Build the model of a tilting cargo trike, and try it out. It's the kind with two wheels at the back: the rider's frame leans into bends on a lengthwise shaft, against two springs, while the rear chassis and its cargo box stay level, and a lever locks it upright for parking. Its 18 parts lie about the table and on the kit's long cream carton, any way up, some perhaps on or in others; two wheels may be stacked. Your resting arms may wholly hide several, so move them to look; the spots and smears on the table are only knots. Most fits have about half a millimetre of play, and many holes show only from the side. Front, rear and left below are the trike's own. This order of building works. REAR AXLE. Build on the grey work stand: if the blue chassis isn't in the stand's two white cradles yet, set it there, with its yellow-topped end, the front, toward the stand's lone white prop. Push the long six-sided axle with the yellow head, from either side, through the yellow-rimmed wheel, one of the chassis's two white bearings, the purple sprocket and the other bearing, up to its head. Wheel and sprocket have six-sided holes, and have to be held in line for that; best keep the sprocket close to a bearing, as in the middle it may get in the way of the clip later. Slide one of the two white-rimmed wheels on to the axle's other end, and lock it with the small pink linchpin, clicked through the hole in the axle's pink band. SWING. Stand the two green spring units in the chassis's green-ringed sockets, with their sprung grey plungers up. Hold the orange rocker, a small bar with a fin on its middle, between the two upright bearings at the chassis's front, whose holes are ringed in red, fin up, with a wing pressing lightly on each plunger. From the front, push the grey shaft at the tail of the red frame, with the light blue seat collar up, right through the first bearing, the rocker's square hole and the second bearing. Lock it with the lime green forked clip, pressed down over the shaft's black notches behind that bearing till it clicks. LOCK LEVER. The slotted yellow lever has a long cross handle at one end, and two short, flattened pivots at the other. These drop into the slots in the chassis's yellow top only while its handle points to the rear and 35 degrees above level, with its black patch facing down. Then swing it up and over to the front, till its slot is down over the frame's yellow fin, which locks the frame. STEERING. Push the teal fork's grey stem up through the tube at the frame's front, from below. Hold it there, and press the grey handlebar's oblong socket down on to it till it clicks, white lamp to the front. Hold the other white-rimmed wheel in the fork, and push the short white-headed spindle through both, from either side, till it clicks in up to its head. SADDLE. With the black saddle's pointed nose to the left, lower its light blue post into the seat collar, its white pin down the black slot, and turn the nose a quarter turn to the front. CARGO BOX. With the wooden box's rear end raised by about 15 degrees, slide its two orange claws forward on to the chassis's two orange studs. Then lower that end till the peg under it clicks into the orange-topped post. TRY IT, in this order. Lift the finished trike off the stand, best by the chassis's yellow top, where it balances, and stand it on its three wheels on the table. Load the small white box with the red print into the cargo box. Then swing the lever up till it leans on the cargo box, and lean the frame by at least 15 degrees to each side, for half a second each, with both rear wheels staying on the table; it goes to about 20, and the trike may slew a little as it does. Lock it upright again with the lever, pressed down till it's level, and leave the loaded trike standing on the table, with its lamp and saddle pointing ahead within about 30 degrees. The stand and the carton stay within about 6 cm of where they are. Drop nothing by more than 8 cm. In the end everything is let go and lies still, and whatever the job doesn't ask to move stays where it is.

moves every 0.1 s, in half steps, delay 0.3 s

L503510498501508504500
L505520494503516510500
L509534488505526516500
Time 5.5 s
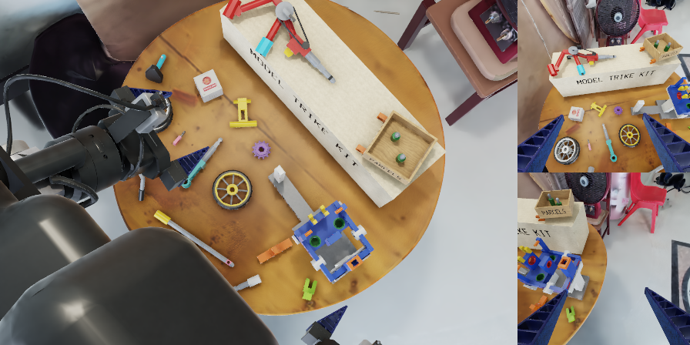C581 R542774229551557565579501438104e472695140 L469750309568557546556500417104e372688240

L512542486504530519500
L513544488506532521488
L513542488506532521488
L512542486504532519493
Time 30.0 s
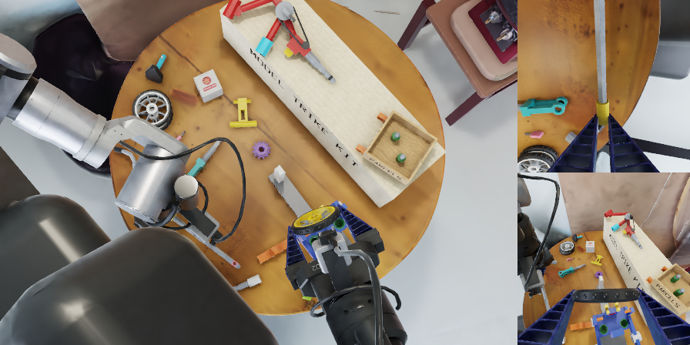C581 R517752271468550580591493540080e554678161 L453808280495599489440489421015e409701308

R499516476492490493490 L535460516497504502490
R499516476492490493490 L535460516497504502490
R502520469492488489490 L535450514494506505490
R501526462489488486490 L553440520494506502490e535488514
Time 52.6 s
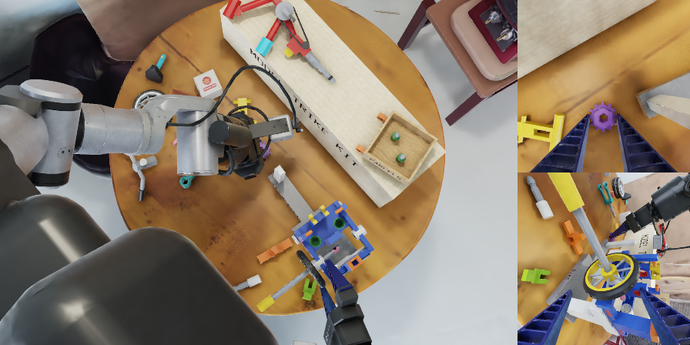C581 R525797250466546582502413550091e527706165 L498823311540591511523501403037e426711295

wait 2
R497492500497504510500 L499472498
R492484499495508516500 L500444497
R489480496490510517500 L510428490495502494490
R486480495492510519500 L514426482493502490490
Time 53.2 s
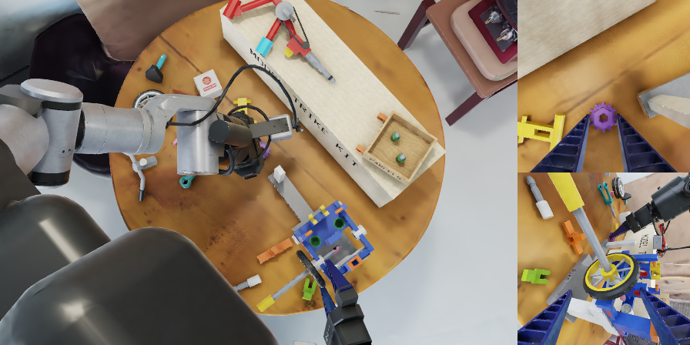C581 R524797250465546582505414550091e527706163 L497822312539591511523502403037e423710296

R486478498492510519500 L510426483492502493490
R492488499494506512500 L511452484494502495490
R492486499496504511500 L512452486494502492490
R490482497493508518500 L509440476491502492490
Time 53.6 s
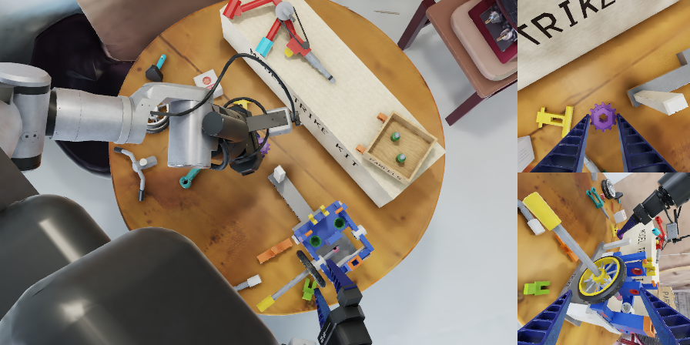C581 R523794250466546582519418554091e529703159 L497809310542591508523498403037e416708300

R488478497492510519500 L514428472490504490490
R490486497494506512500 L513456480492502493490
R490488497494506512460 L514462475488502491490
R490484497492510516460 L516452458484504489490
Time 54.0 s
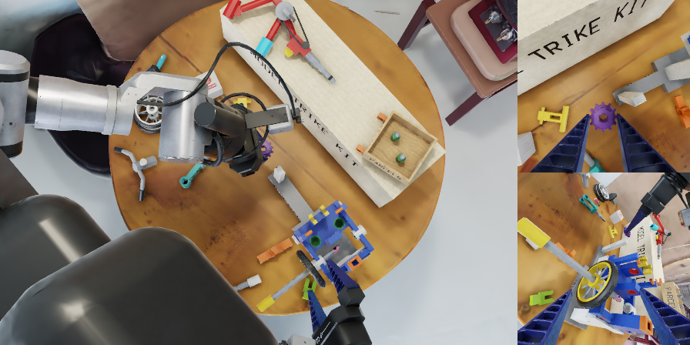C581 R521790249465547581532425557091e532700156 L499796305547588501520490403037e410705304

R489478498492510519460 L521442454485506486490e478492501
R490486497495506514469 L514462469490504490490e485498496
R493488498494506512481 L513468468487502490490
R492482499490510517493 L518462451482504486490
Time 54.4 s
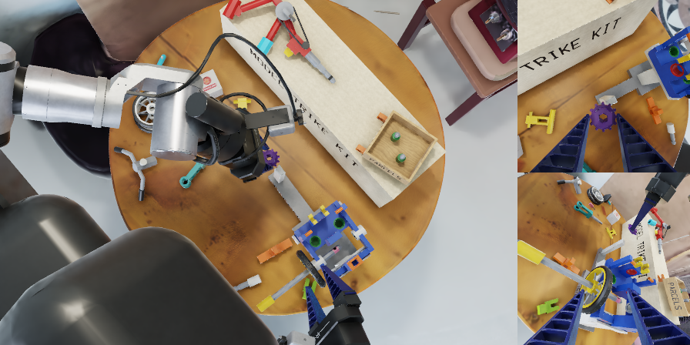C581 R519787249465547581542431558052e533697153 L502789299552585493517481403037e407703306

R489478498492512519500 L522454443481506484490
R492486499496506511500 L512474466490504490490
R490488497494506512500 L514474465490504490490
R490482497490510517500 L517462450482504486490
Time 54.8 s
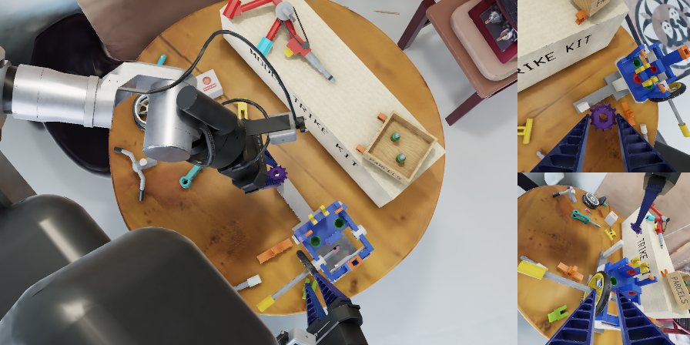C581 R518784248465548581554440559027e536694152 L505781291558579482513470406037e404702306

R489478498492512519500 L521456444478506484490
R488478497492512519500 L517454450479506486490
R486478495488512521500 L519448453480506483490
R488480497490510520500 L517450460482506483490
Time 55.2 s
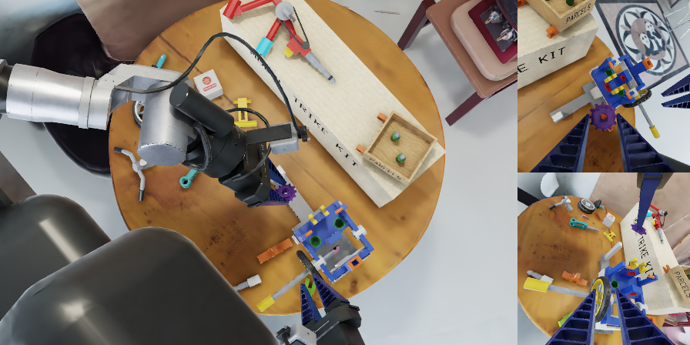C581 R516780248466548581566451557027e538691150 L508773280565570470505456410037e403701307

R489476498491512522500 L507476480492502493490
R488474497488516527500 L504492495
R486472498486518528500 L502496496
R486472501486518528500 L502496496
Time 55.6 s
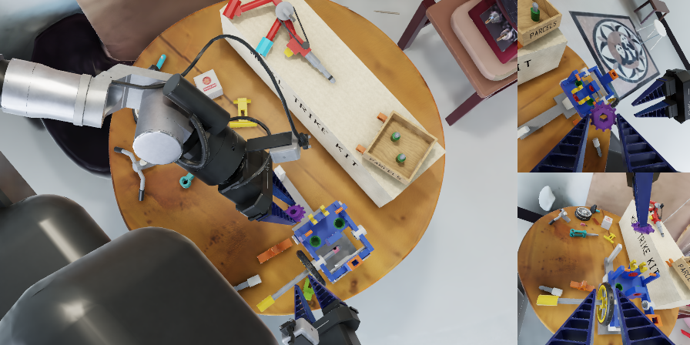C581 R514776247466549580578466553027e540687148 L511765273570560461499447415037e402699308

R488472501486518528500 L502496496
R492474503486518528500 L503496498
R494478505486518528500 L502498499
R495480506486518528500
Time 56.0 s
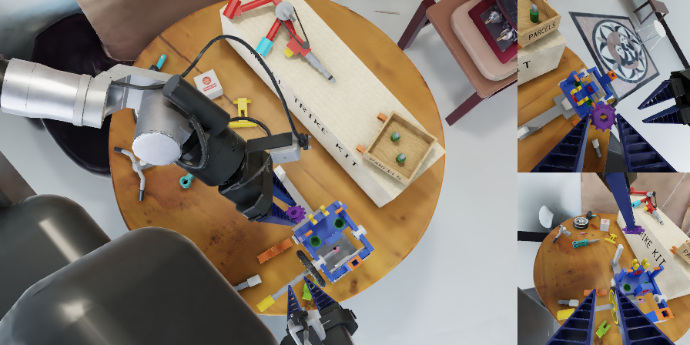C581 R511772247466550580588487545027e543683147 L511765273570560461498447415037e402699308

R496480508485518526500
R499480508485518526500
R501482512488518527500
R504486512488518527500
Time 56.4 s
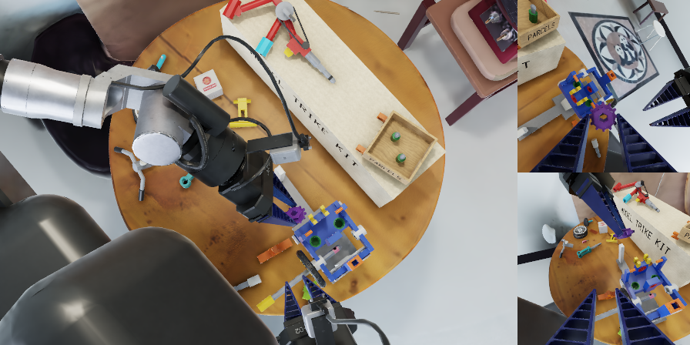C581 R510767248467551579594511532027e546680148 L511765273570560461498447415037e402699308

R504488512485518526500
R505488514485518526500
R508488517485518526500
R509490516485520526500
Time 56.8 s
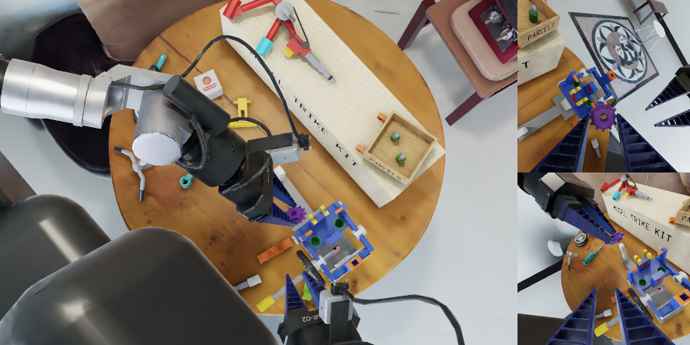C581 R511764251468553578592535514027e550677151 L511765273570560461498446416037e402699308

R509488516486520525500
R508490517485520526500
R509490518485520526500
R508490517486518525500
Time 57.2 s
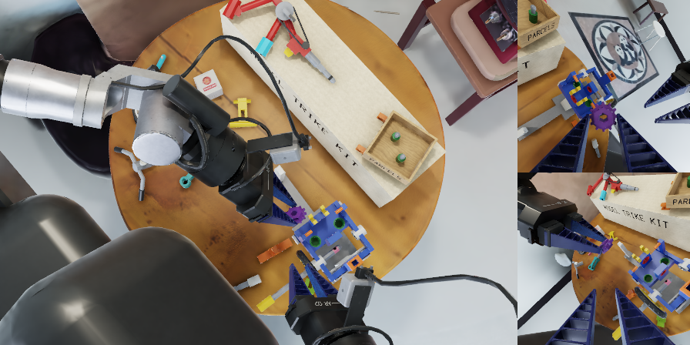C581 R512761254468555577584554496027e553675155 L511765273570560461498446416037e402699308

R508490517486518525500
R510492517485520526500
R510492517485520526500
R509494518485520524500
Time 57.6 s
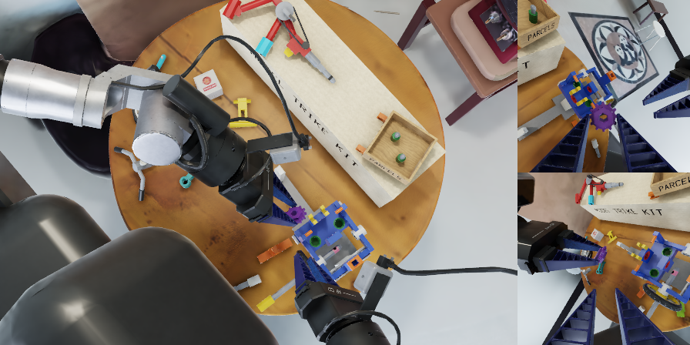C581 R514759258468557576569568478027e556672159 L511765273570560461498446416037e402699308

R508494521485520524500
R508494521485522526500
R506500518490514517500
R501504514494508509500
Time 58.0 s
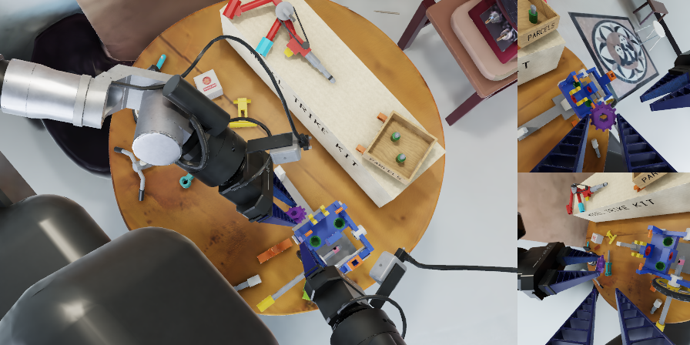C581 R515758261469559574553576462027e558671163 L511765273570560461498446416037e402699308

R500506513496506505500
R501506512496506505500
R500506510496504505500
R500504510496504505500
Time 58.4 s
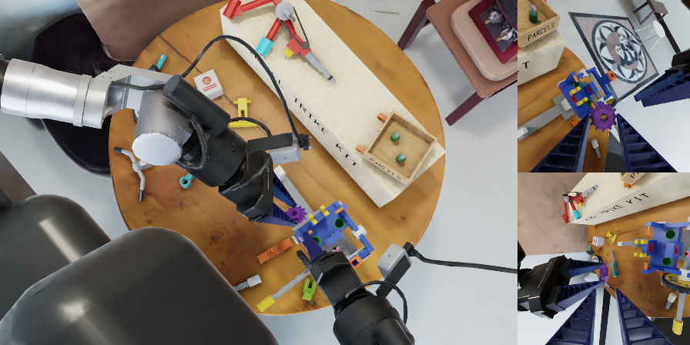C581 R515758264469560574540579453027e559671167 L511765273570560461498446416037e402699308

R500504510496504505500
R502504509
R502504503
hold
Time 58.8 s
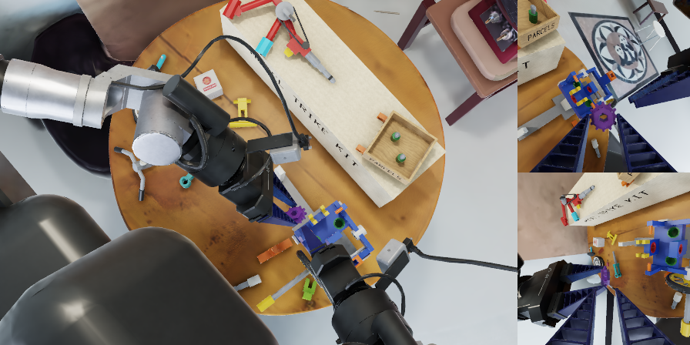C581 R515759267469560573535579450027e559672168 L511765273570560461498446416037e402699308

hold
hold
hold
hold
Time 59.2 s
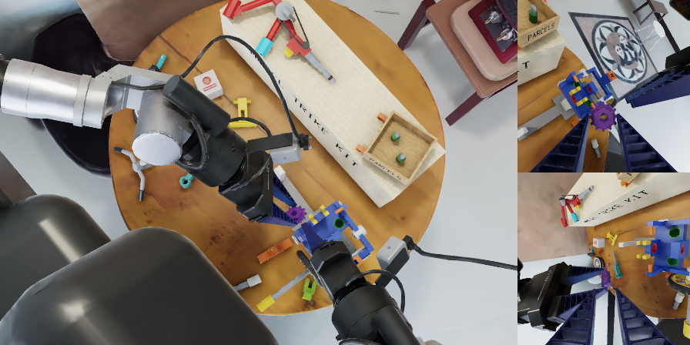C581 R515759267469561573534579449027e559673169 L511765273570560461498446416037e402699308

hold
R497506510
R495512516
R493512518503502500500
R497512512
R496510508
R499506508
R496506508
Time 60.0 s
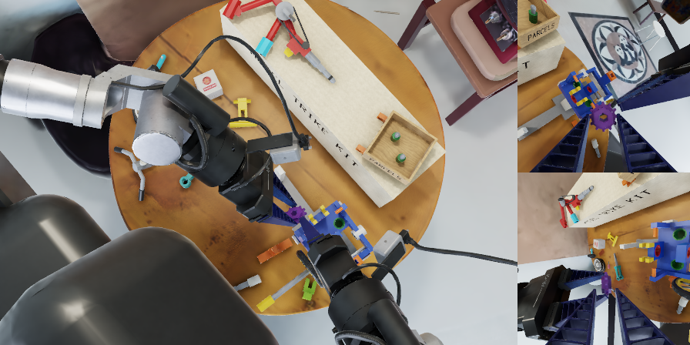C581 R514762270469560574533580449027e558677171 L511765273570560461498446416037e402699308

R496506508
R496506508
R498506507
R500504503500500500473
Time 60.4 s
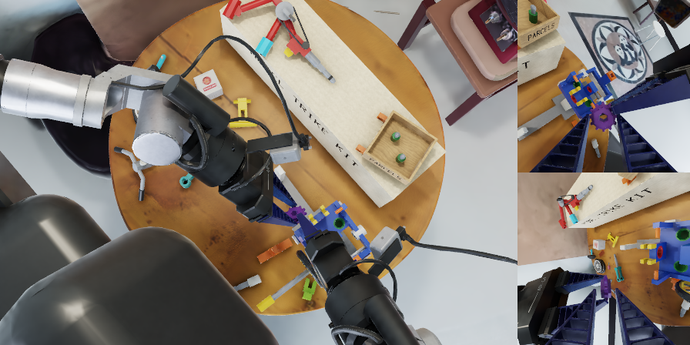C581 R513763272469560574533580449027e557679171 L511765273570560461498446416037e402699308

R501502502500500500473
R500500500500500500486
R500500500500500500487
R500500500500500500487
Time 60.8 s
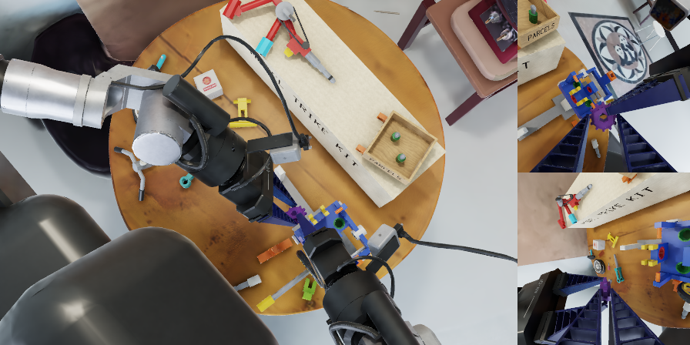C581 R513764273469560574533579449013e556680172 L511765273570560461498446416037e402699308

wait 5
L500500500500500500514
L500500500500500500509
L500500500500500500507
hold
hold
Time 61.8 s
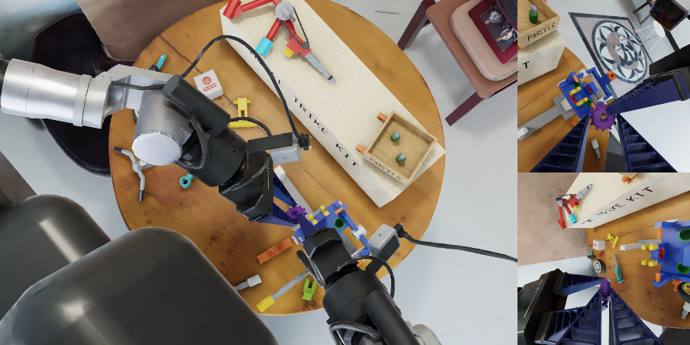C581 R513764273469560574533579449013e556680172 L511765273570560461498446416046e401699308

hold
L481480512
L461462524
L471474522
L490492507
hold
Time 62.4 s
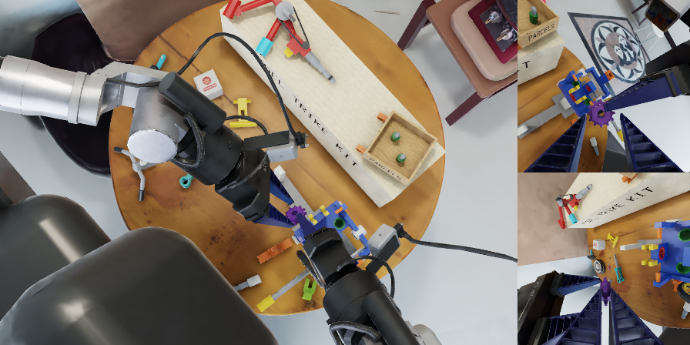C581 R513764273469560574533579449013e556680172 L507761275570560460498446416046e400697309

hold
hold
hold
hold
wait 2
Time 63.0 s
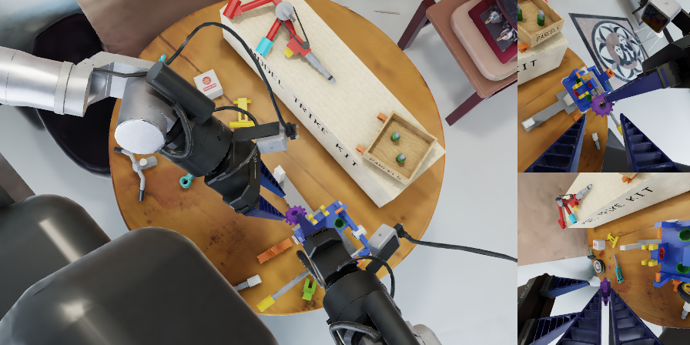C581 R513764273469560574533579449013e556681172 L506760276570560460498446416046e397695310

R506504498494508502490 L496510488499502508500
R510508497489514506490 L492520479496504518500
R513508498486524508490 L490528463494508525500
R518510497482528509490 L484536459494510532500
R518510494480532510490 L483538455494510535479
R522510496480530510490 L486536458492508533479
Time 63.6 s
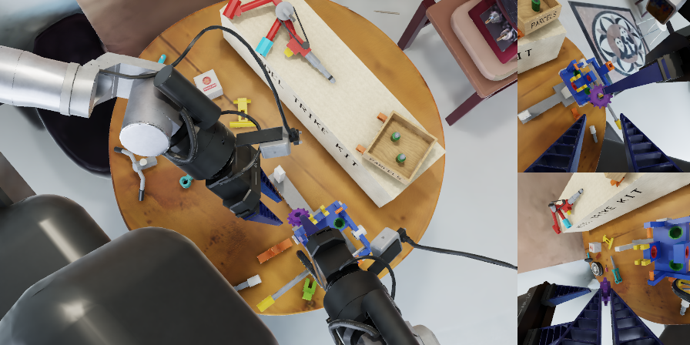C581 R515766272475565571526576440013e552685168 L504764272561566457503444417046e401696311

R516510495481530512490 L486538458492506533488
R521512494482530509490 L485538456492506536500
R518512494480530510490 L485538456490498530500
R519512496479530508490 L484538459488488527500
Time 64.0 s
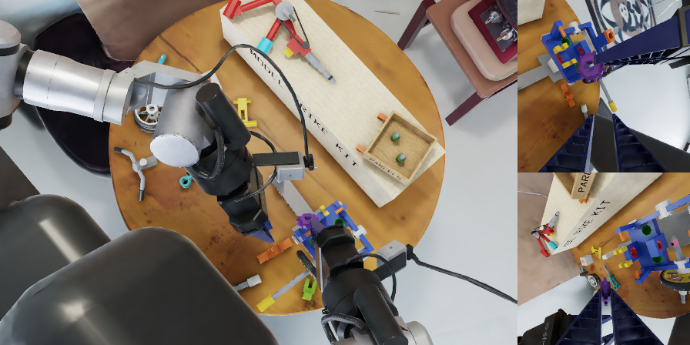C581 R520769270485575565504566425013e546692165 L500772263540577450513441420025e412700310

R520510497480530507490 L481540459491478512500
R519510496480528510490 L485538456495470496500
R521512494480528510490 L477536450495468486500
R524512495479530508490 L481534449497470482500
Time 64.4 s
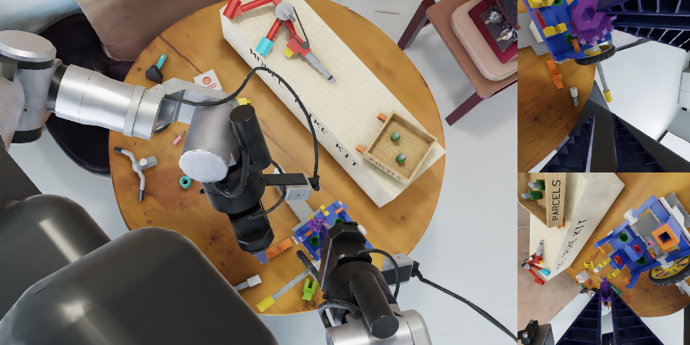C581 R524772268493584554482553417013e542696166 L498779255532579448529439426025e415704305

R522514496479530508490 L479534448497470482500
R523512498480530507490 L483534448496470481500
R524514495480530507490 L487542450497474482500
R522512496480528507490 L493544455498478484500
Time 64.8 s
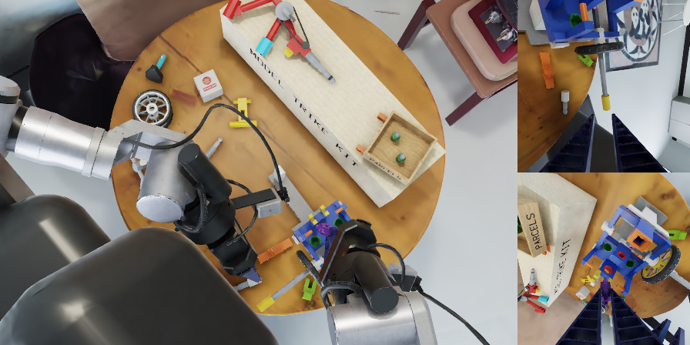C581 R527775266497591541461537416013e540699172 L495787247553573457537434435025e402708293

R516506498486518505490 L496532468498486491500
R514508499486520505490 L494516485
R518514494482528509490 L502502496
R521514494480530510490
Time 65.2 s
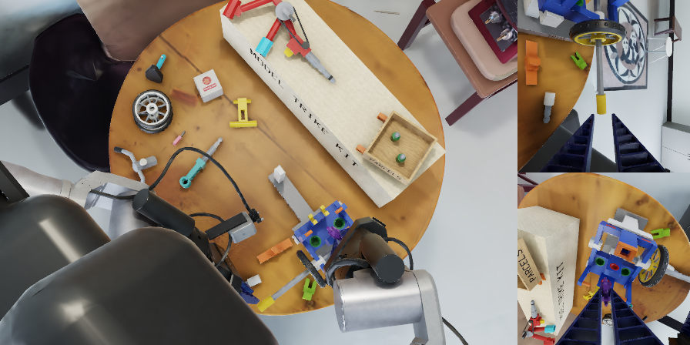C581 R531778265499595530445524420013e539701177 L494793239567566465539429441025e395710281

R524514495480528507490
R514508499488518504490
R510508500492512503490
R509512498494510502490
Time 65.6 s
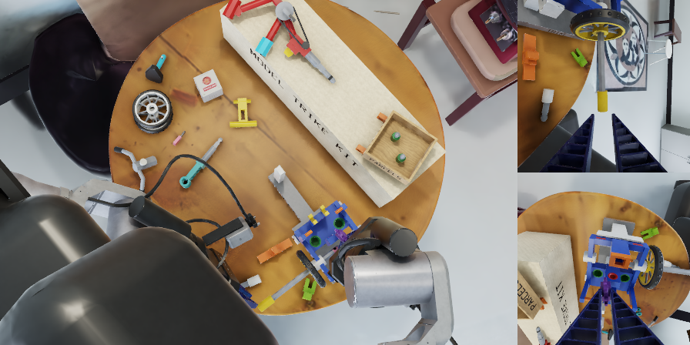C581 R534781263497599516428509431013e539702184 L494794238567565465539429442025e395711278

R507512500494508502490
R506510498494508502490
R506510498497508502490
R506508501497506502490
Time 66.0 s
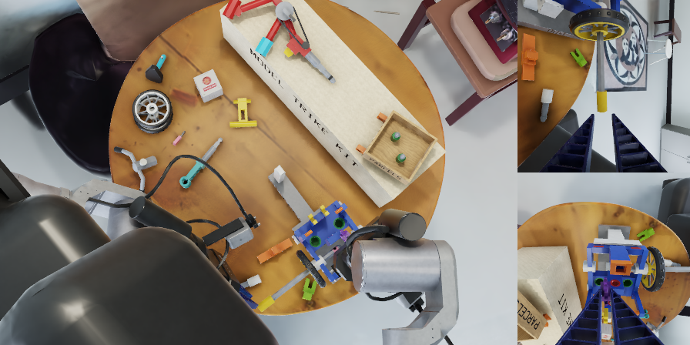C581 R536783263496599511423504436013e538703188 L494794238567565465539429442025e395711278

R506508501494508502490
R504504502496506501490
hold
hold
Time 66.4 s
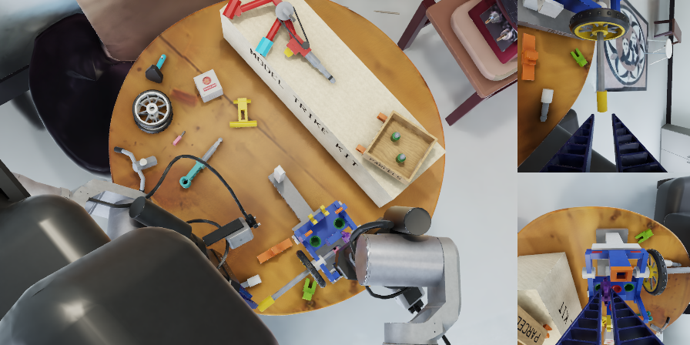C581 R537785262495600508420501439013e538703189 L494794238567565465539429442025e395711278

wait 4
R500506500
R500512500
R500516500501498502490
R500518497
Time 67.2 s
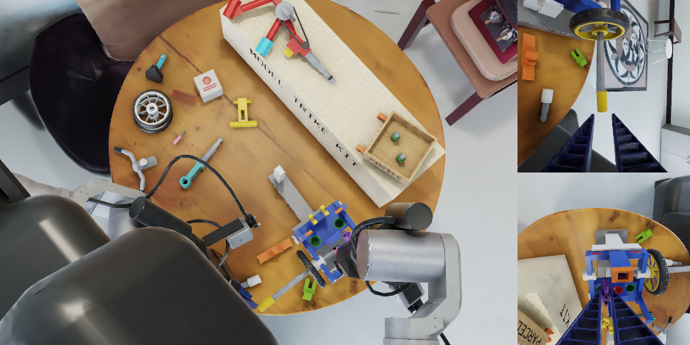C581 R537786263495600507419500441013e538703191 L494794238567565465539429442025e395711278

R499524496
R496526498
R496524495
R498514497
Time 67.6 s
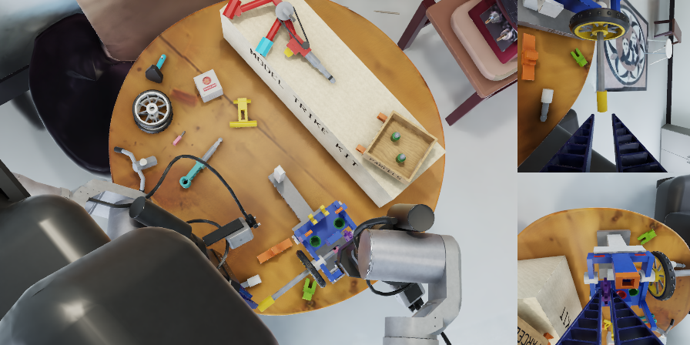C581 R538788263494600508420500440013e537703191 L494794238567565465539429442025e395711278

R499512496
R498512497
R498514497
R498514497
